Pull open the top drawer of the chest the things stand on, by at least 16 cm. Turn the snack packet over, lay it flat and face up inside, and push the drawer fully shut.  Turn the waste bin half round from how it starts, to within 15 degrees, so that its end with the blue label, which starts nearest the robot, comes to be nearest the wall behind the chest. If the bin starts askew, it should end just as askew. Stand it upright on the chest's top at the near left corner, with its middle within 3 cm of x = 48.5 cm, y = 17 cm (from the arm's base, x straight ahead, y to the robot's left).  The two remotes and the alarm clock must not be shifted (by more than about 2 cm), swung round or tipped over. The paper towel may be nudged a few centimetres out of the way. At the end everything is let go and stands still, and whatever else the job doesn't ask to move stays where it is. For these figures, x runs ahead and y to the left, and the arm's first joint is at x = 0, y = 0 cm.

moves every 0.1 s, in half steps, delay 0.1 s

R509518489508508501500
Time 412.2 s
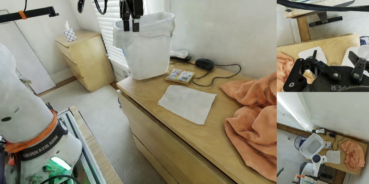C537 R487529377487597478457515589088e412435310

R519538475517518503500
R535568456532532504500
R545590439543544506500
R551604423553552507500
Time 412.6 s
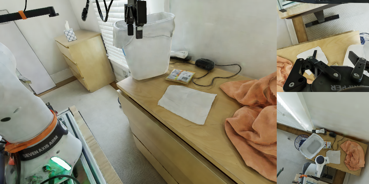C537 R491537373482598490468504595088e413435308

R554610416558556506500
R549612417561558507500
R546612422559558505500
R536612436558558506500
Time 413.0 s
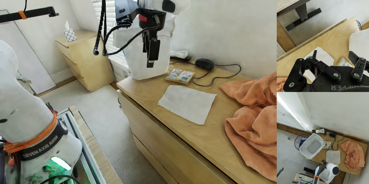C537 R499554360479595525498474597088e416435306

R528614446555558506500
R515616458555558506500
R506618464552558505500
R500620466549558505500
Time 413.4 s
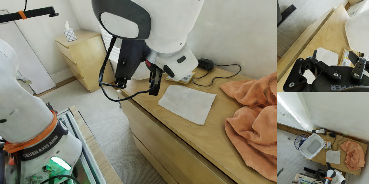C537 R501570353488579560529445579088e426435307

R499622467546556507500
R499616474542548507500
R503610481538542505500
R512598486528530502500
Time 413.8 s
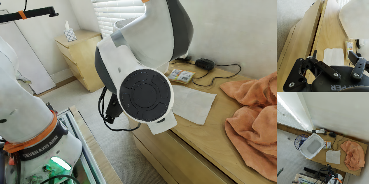C537 R498586350505563578550431553088e443440313

R520588493520522501500
R526570499512512499500
R527556508506506498500
R524534510
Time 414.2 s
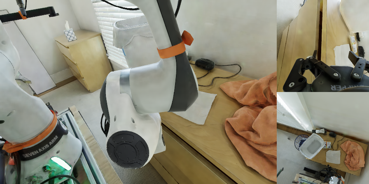C537 R498597349511557581555429543088e458447320

R521518510
R519506506
R518500505
R517498503
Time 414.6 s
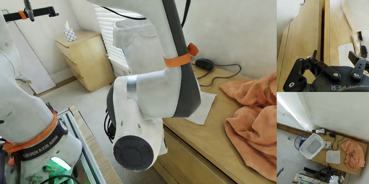C537 R498600349510558581556429543088e462450322

R515498504
R511500502
R507502500
R503502500
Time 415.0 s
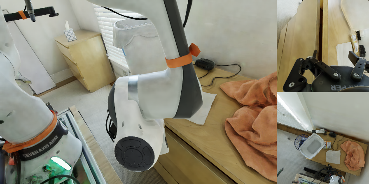C537 R500599350512556582555428542088e463450322

hold
hold
hold
hold
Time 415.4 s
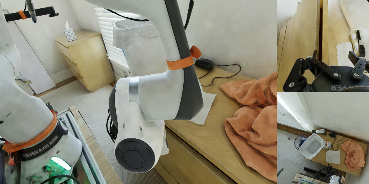C537 R500600350512556582555427542088e464451322

hold
R501500502506496498500
R504500502509494496500
R504504502516488491500
R503508500520484491500
R499512498520482491500
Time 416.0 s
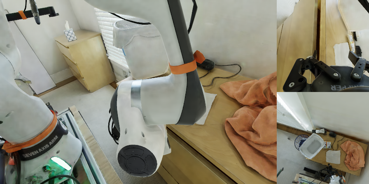C537 R502599351513551585551423538088e466452322

R498514497519482492500
R498514501512486496500
R502510506507488500500
R506506513501490502500
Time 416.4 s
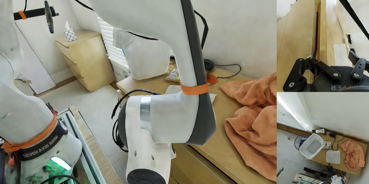C537 R503601351511542590545417533088e473458321

R511502516501492502500
R514500517500494503500
R517502517500494503500
R516502516499496506500
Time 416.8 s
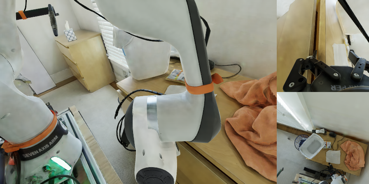C537 R506601354509541591543416533088e474460322

R515504514499498506500
R511504512499498506500
R509502509
R510502508497500507500
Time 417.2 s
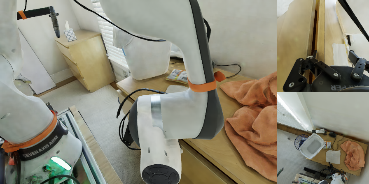C537 R507601355508541591543416534089e475461322

R510504508497500507500
R510508508497500507500
R513512508496500505500
R513514508495500506500
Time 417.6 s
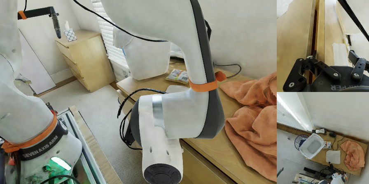C537 R507602355508541591544417534089e475461323

R511516509496500508500
R507512507496500508500
R505510504495500506500
R504508502495500506500
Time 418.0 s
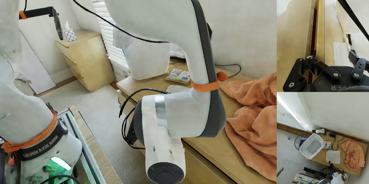C537 R508603356508541591544417534089e476462323

R503506500496500505500
R503506500496500505500
R503506500496500505500
R501506502495500503500
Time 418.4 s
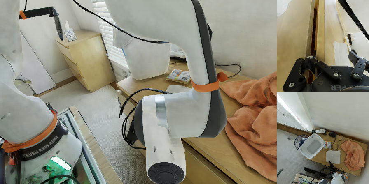C537 R509603356508541591545417533089e476462323

R501506502
R501504502
hold
hold
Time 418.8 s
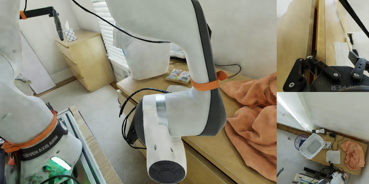C537 R509604356507542590546418534089e476462324

hold
R503504500496500501500
R503508500495500503500
R503512500492500506500
R501516502489500505500
R501518502489500505500
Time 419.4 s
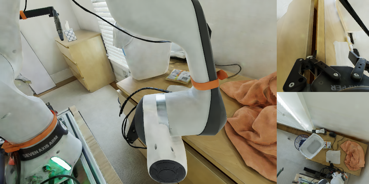C537 R509604356507543590549420534089e476462324

R501522502488500504500
R501520502490498502500
R501518502491498501500
R494518499490498500500
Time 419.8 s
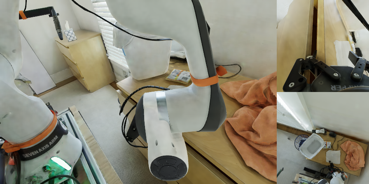C537 R509604356506545589552422536089e475462325

R488518494490500500500
R479518488488500501500
R471518479487502502500
R458518471485504503500
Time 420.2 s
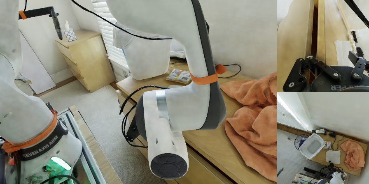C537 R509605356506547588552423537088e475461325

R447516462485504503500
R430516449483504504500
R417516441483506504500
R405514430483506504500
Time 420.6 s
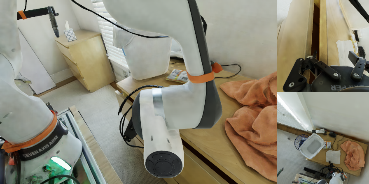C537 R506605354508550586554425538088e473460325

R396514424484504501500
R388512420486504500500
R384510417486502500500
R384512417481500508500
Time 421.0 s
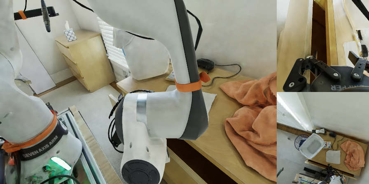C537 R497606346511553584556427539088e471457323

R384514417478498513500
R385518419471496525500
R389518424467496533500
R398518430464496540500
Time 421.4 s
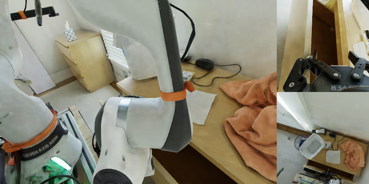C537 R485608337506562578563437545088e469454321

R403514438465496541500
R418508452471496535500
R432504465477496530500
R445496477487496519500
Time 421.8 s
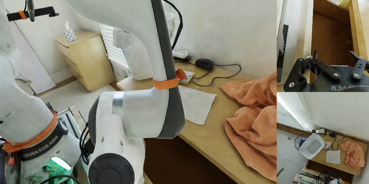C537 R478611330495573568572456553088e465452322

R456492486494496512500
R467474494497498507500
R474458498
R491430509498490501500
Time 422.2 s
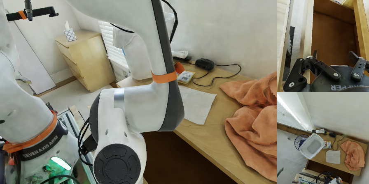C537 R476611328490576564575463555088e462450322

R507408520501484494500
R534382535501468484478
R551368545503456476478
R567368554503444469460
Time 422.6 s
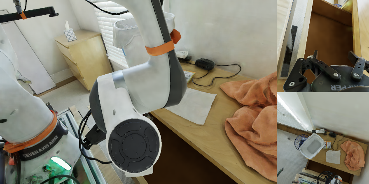C537 R482600331483578561565462566076e451443317

R579374557502434464471
R584402561501428463469
R585428565498424462479
R583464574498420465478
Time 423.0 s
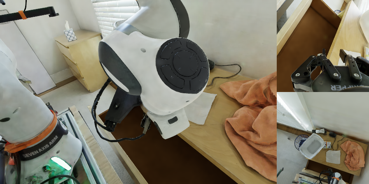C537 R497583340480581555532452582036e438437311

R584490578496416466487
R585508577496414466478
R589520572494412467486
R590528566492418471478
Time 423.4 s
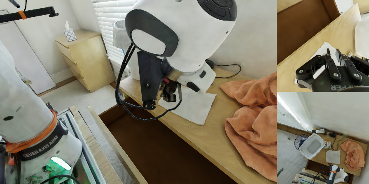C537 R512579355479586546489451587015e442439318

R589532562492424474486
R583542557495438482489
R577548551495450486500
R567558541497466495500
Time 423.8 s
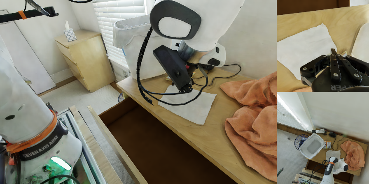C537 R526582368479591537457458580000e450445329

R560562537497478500500
R548556527500486503500
R540548523501490504500
R526532509503492505500
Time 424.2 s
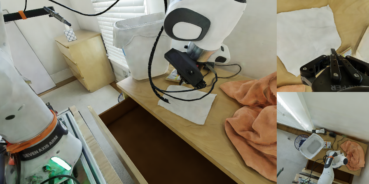C537 R534589375479592533451461578000e458451337

R515518497503492505500
R505508489505494507500
R500500486506494505500
R496498483506494505500
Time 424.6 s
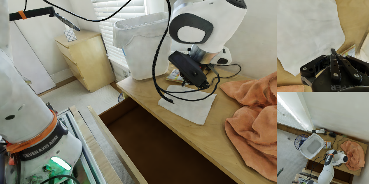C537 R536592377479592532451462578000e461455339

R494498485506494505500
R495500486505496504500
R497500492
hold
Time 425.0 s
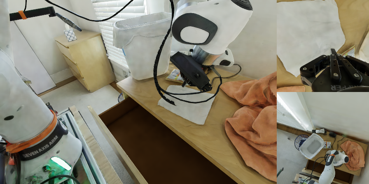C537 R536591374476591534450459576000e462455338

R497502502
R498502504
hold
hold
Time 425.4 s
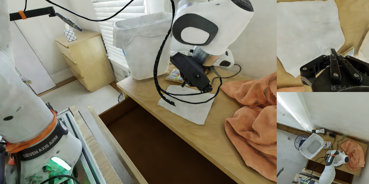C537 R535591375476591534450458576000e462455338

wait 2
R502512499
R502526499
R502544499
R503558498
R506556498
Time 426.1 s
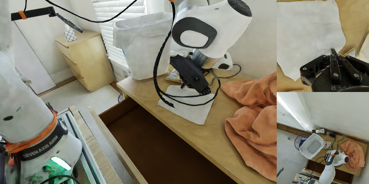C537 R534595375474590535450457575000e463456339

R510548498
R511536495
R509534491495500496500
R513532484495500496500
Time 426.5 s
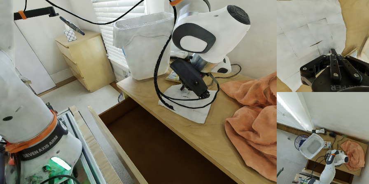C537 R535597376474590536451456575000e465458340

R518528477495500496500
R528528466495500496500
R534526457493500497500
R527526459493500497500
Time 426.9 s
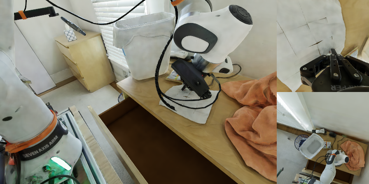C537 R537597374475590536451456575000e466458339

R525526458494498499500
R519524460493496500500
R517524461493496500500
R514522461493496500500
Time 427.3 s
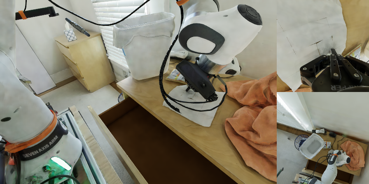C537 R540597372476590537451456575000e467459338

R511520463491496501500
R511520463491496501500
R511520463490496500500
R511520460490496500500
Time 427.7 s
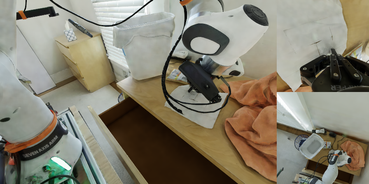C537 R542597370476590538451456575000e468460338

R508520463490496500500
R506520467491496501500
R501520470491496501500
R501518473491494501500
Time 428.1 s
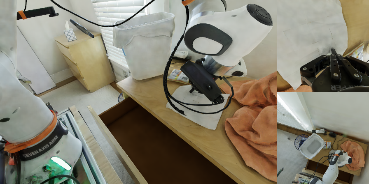C537 R543596369477590538451456575000e469460337

R500500500500500500500
hold
hold
hold
hold
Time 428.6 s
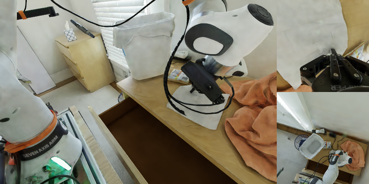C537 R543596369477590538451456575000e469460337

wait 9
R500486500
R500470500
R500452517501500502500
R498434533502500503500
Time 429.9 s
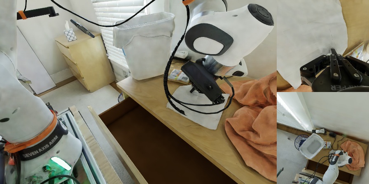C537 R544596369477590538451456575000e468460337

R497426566506498508500
R495428591507498510500
R496446610508496511500
R496462620505496511500
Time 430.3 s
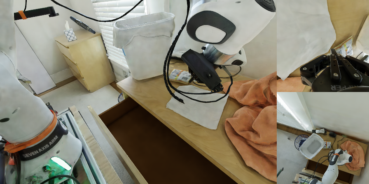C537 R544586382474586543453449572000e467458337

R499482618505496511500
R503498617504498509500
R508510609504500509500
R510514605503500508500
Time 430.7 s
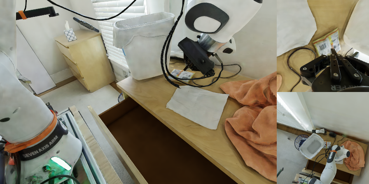C537 R542583399470583546453445569000e468461340

R511512590503500508500
R510508578502500506500
R511504551
R511500529
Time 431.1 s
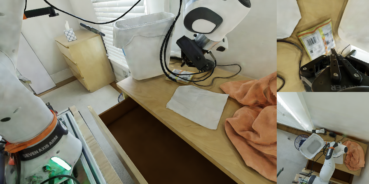C537 R543585411467582548454442567000e470465344

R509498513
R506496508
R503496505
R504496502
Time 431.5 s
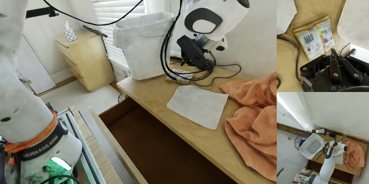C537 R543585412467581548454442567000e471467345

R503500500
hold
hold
hold
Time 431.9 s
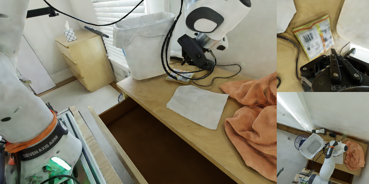C537 R544585412467581548455442568000e471467345

hold
hold
hold
hold
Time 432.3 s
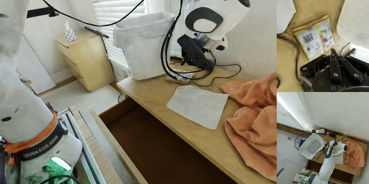C537 R544585413467582547455442568000e471468346

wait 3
R502512496
R504530495
R507550493
R509566491
R513570494
R517568496
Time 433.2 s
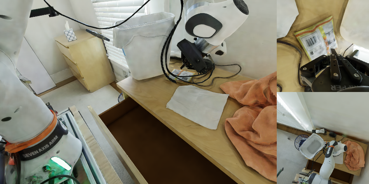C537 R543592411465581547457442569000e473471347

R519556499503500493500
R517546503503500493500
R517534503503500493500
R516530501503498493500
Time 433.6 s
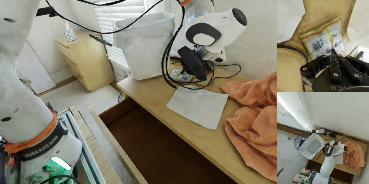C537 R543597411464581547457441569000e475474348

R514528500503498493500
R513528501503500493500
R500526493501500494500
R486526488501500494500
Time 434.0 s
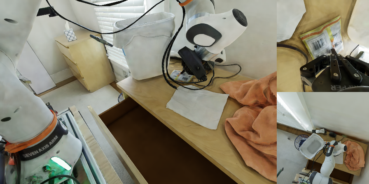C537 R543597411464581547457441568000e475474348

R465524474501500494500
R442524462501500494500
R419522447501498494500
R398520434
R385520429497496495500
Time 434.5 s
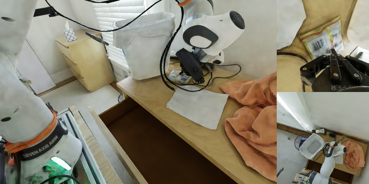C537 R539598409466580549457440567000e473470346

R378520426495498496500
R374518427495498496500
R372520428495496496500
R374520424495496496500
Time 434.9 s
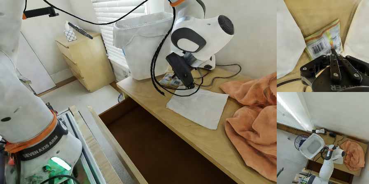C537 R527598402466580550458440568000e468463343

R376520423494496495500
R378520416494496495500
R379520414494496495500
R381518410494494495500
